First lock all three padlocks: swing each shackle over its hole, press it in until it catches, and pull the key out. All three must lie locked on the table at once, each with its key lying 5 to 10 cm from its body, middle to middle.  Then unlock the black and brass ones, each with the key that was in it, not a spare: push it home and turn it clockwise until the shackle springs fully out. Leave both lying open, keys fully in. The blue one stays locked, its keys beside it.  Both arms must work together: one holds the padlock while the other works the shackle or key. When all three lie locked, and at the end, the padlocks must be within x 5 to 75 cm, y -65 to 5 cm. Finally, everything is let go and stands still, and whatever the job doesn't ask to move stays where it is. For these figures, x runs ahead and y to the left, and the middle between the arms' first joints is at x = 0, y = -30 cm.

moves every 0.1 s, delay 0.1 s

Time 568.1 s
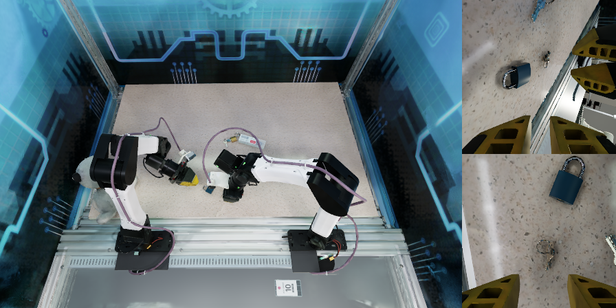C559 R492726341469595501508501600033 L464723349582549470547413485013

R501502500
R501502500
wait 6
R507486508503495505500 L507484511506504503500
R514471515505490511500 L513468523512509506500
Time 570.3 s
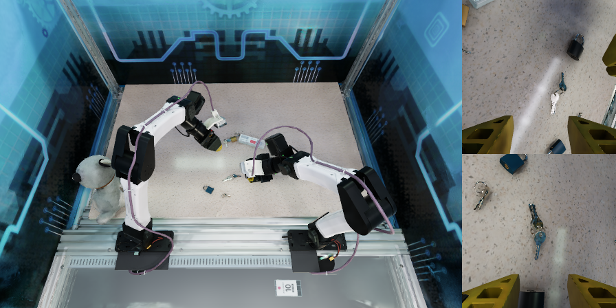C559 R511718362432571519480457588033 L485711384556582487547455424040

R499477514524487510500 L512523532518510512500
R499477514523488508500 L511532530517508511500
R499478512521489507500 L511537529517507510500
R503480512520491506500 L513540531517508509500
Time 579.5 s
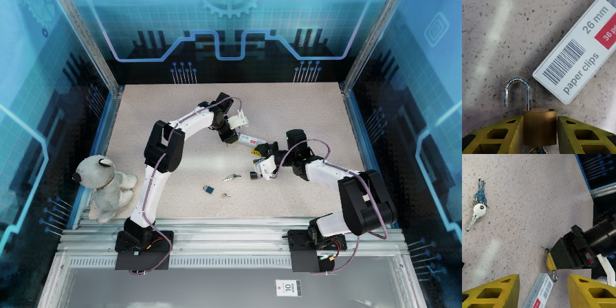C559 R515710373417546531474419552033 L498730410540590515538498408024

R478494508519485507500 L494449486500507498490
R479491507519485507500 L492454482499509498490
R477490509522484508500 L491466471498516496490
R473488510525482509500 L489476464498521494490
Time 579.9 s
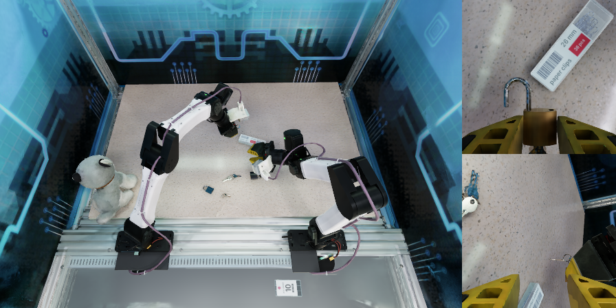C559 R511712375413539529473412539033 L498716407542590514533499406024

R470487512528480510500 L485488457497525493490
R467482513530479511500 L483497454497527491490
R473477511526483509500 L484502454498528489490
R480476506520488507500 L486502454499528487490
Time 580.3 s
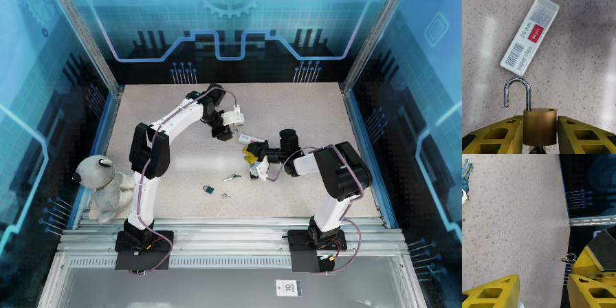C559 R505714379407529522475405520033 L493714395548587502511496401024

R486479502514491505500 L488499455501528485490
R489485501510493504500 L491496459503526484490
R489487501508494503500 L495495469503521485490
R483490502507495503500 L500495482503514488490
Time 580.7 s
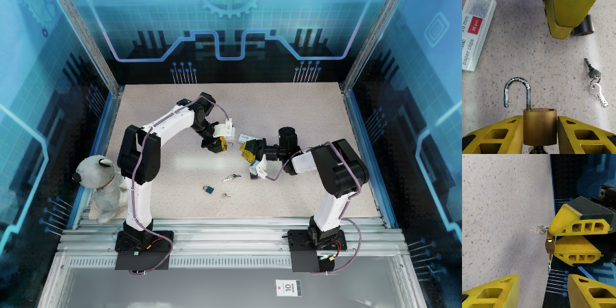C559 R504710379405525520477403512033 L488714382555583489489494401024

R479495503505496502500 L502496492502509490490
R479501503503498501500 L502498495501505492490
R485502505 L501499495500504494490
R489502507 L500499495500503495490
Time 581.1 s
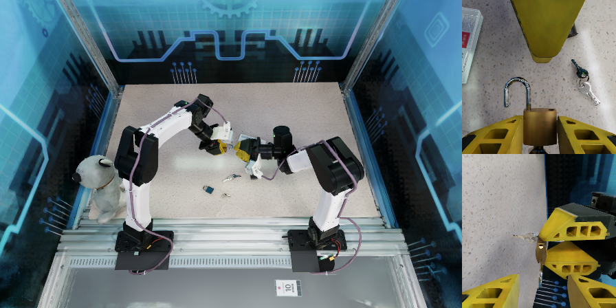C559 R498710378404522515478403506033 L489714381558581488483497402024

R491502510500503500500 L500499495500502495490
R491503510499503500500 L500499497500501496490
R491504509498504500500 L501498499500501497490
R491503509498504500500 L502497500
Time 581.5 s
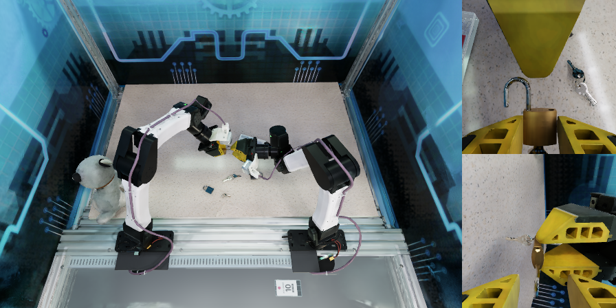C559 R495710379404522515479402505033 L488714380560579486481497402024

R492503508499504500500 L501499500
R494502509499504500500
R497502508499504500500
R499501508499504499500
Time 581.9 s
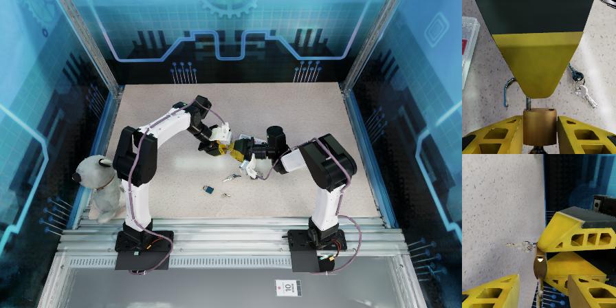C559 R493710379403522515479402505033 L489713380561578486481498402024

R499502507499504499500
R499502507498504499500
R499502507498503499500
R499502505498503500500
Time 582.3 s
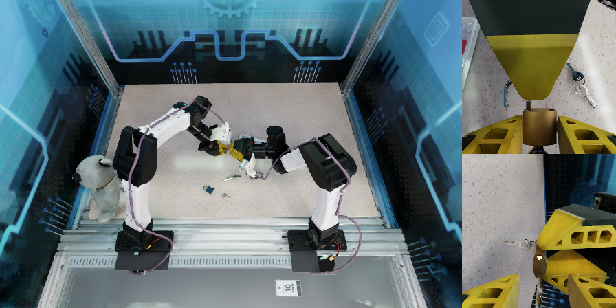C559 R493710380404522516479402505033 L489713380561578486481498402024

R500503503
R500504501
R500502500
hold
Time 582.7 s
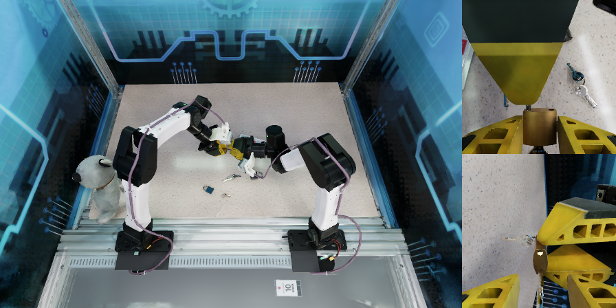C559 R493711381404522518479403507033 L489713380561578486481498402024

hold
hold
R503500500
R505501502500500499500
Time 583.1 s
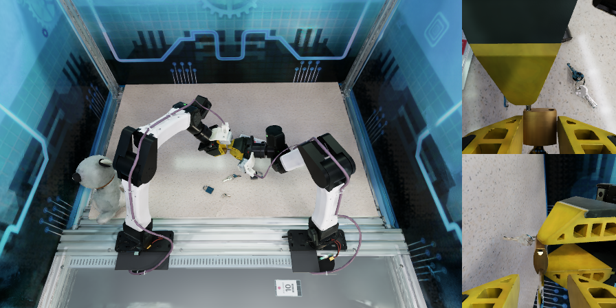C559 R493710381404522518479403507033 L489713380561578486481498402024

R505501501
R505501501
R504501500
R503501500
R503501499499499499467
R503501499499499499467
R503501500500499499487
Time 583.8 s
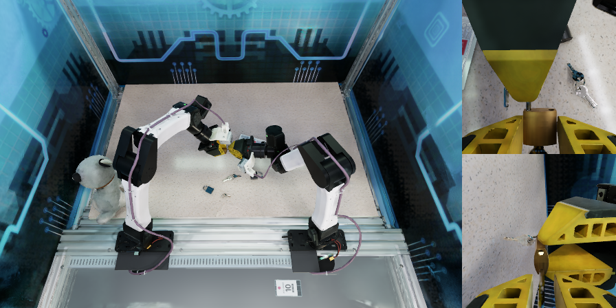C559 R493711381404523518478403508003 L489713380561578486481498402024

R502500499
R502500499
R502500499
R502500498477504505497 L498499501
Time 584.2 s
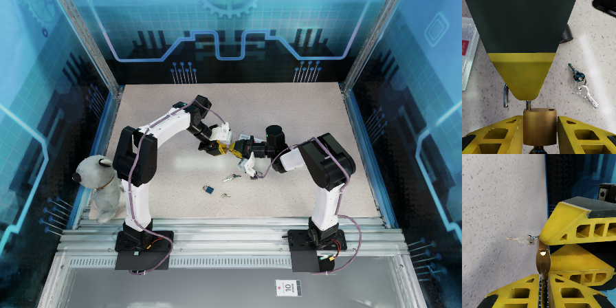C559 R493711381404523518478403507003 L489713380561578487481498402024

R502500498454509510497 L495499502
R502500498433514514497 L496498502
R501500498421517516497 L496497503
R501501499415518517497 L496497505
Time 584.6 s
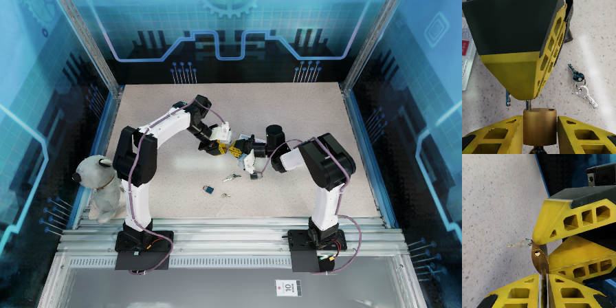C559 R493710382404522517489413549004 L489713380561578486481498402024

R502501499412519518497 L496497506
R502502498410520518497 L497498507
R503504498407520518497 L498500507
R503506497406520517497 L498502508
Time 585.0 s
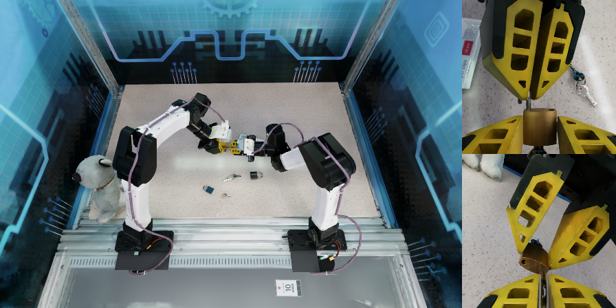C559 R493709383404521517510468594004 L489711381561578487481498402024

R503507497404520518497 L499505508
R503507496403520518497 L499506508
R502508496403520518497 L498507508
R502508495402520518497 L498509507
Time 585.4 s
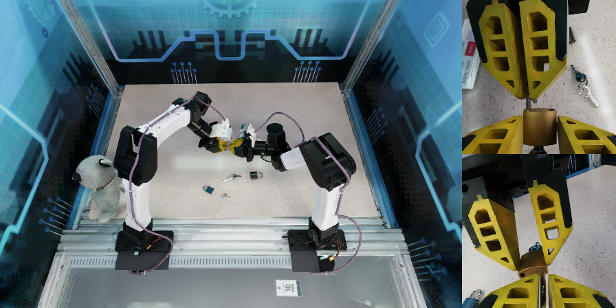C559 R493710383404520518525546585003 L489710382561578487482498402024

R502508495402520518497 L498510507
R497509497420517514497 L501509505
R492510498438513511497 L504508504
R488511499458508506497 L506507504
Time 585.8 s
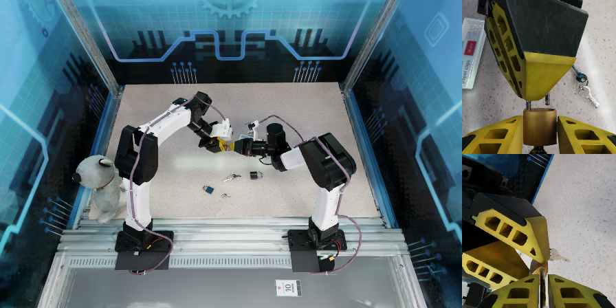C559 R493710383404521518525592530003 L489711382561578486482497402024

R487511501473506503497 L508506503
R486512501483504501497 L510506502
R488512499486503501497 L510506502
R489512498487503500497 L509506501
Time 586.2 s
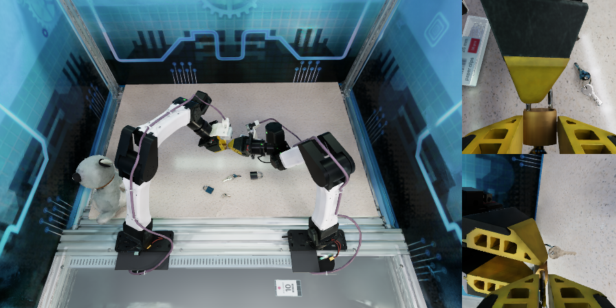C559 R492710384404520518523597511003 L489711383560579488483498402024

R490512498488503500497 L510506501
R490512498489503500497 L510506500
R490512497489503500497 L510505500499502497490
R490512497489503500497 L510505500499502497490
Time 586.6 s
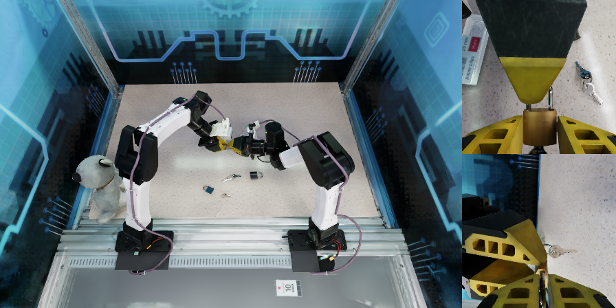C559 R492711384404521518522598504003 L488711383560579488483498402024

R490511497489503500497 L510505500
R490509497490503500497 L509503500
R490508497490502501497 L508501500
R490507497491502501497 L508500500
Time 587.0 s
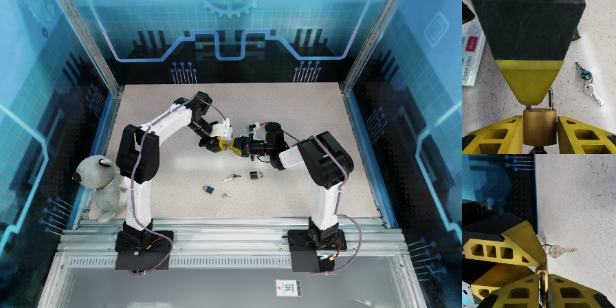C559 R492712384404522518521598496003 L489712383560579486482497402024

R490506497491502501497 L507500500
R490506497491502501497 L507499500
R489505497490503501497 L507499500
R490505497489503502497 L507499500
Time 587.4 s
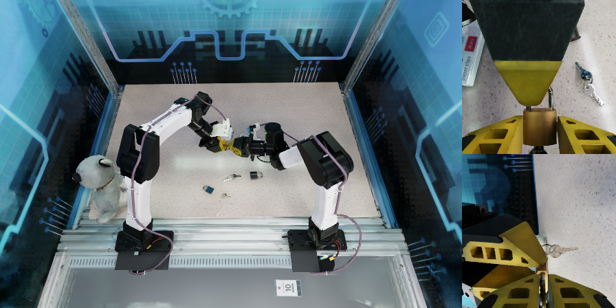C559 R492712384404522518521598493003 L489713383560579486482496402024

R490505497487503502497 L507499500
R490506497486503502497 L507499500
R487506497491502501497 L509499500
R484507498495501500497 L511498500
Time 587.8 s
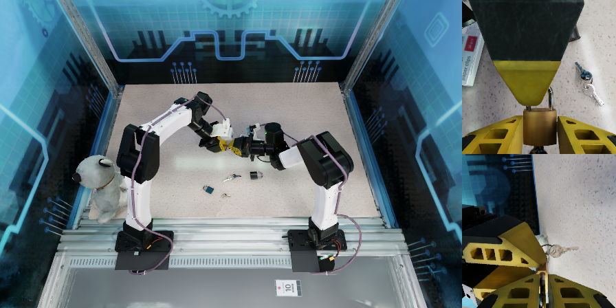C559 R492712384404522518521597491003 L489713383560579486483496402024

R482507499499501500497 L512498499
R480507499503500499497 L514496499502501498490
R480505499503500499497 L514495499502501497490
R481504498 L514494498502501497490
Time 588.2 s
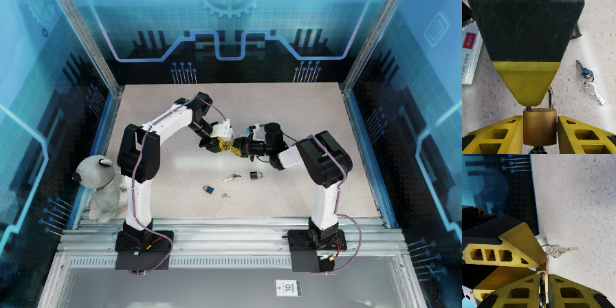C559 R492713384404522518521597490003 L489714384559580486483496402024

R482503497 L515493498502501496490
R483503497 L514493498501501496490
R483503497 L514493498501501496490
R483503497 L514493498501501496490
R483503497 L514493498501501496490
R483503497 L514493498501501496490
R488501496 L512493498501501496490
R492500496 L510494498501501496490
R495500496 L509494498501501496490
R498499495 L508495498501501496490
R500498495 L506495498501501496490
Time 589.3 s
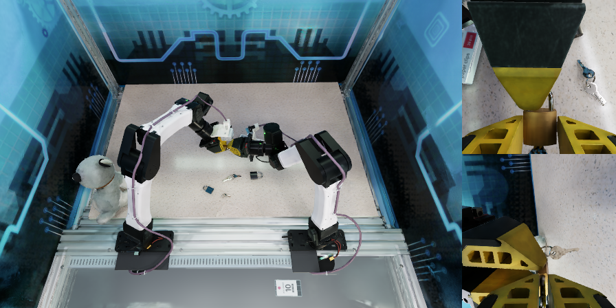C559 R492713384404523518521597491003 L489714384559580487483496402024

R503498494 L505495498501501496490
R505497493 L503496497500501496490
R505497492 L501496497500501497490
R503497491 L500497496499501497490
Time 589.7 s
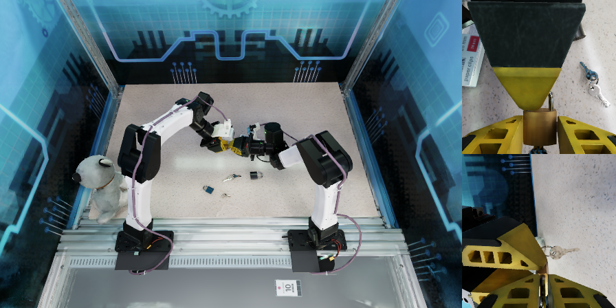C559 R493713385405523519522597493003 L490713384560579488482498402024

R501498490 L499497496
R500498490 L498498497
R500498491 L498498497
R500498491 L498498497
R499498490 L498498497
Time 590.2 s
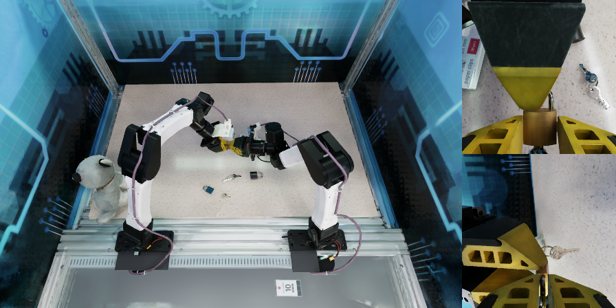C559 R493713385405523519522597493003 L490713384560579487482498402024

R499499491 L498498497
R499499494 L497498498
R499499497 L497498499
R498498497 L497498499
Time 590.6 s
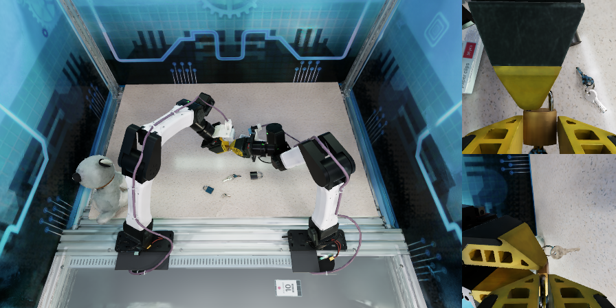C559 R494713383405524519523597492003 L491713383561578486481497402024

R498498498 L497498500
R498498498 L497497500
R498497499 L497497501
R498497499 L497497501
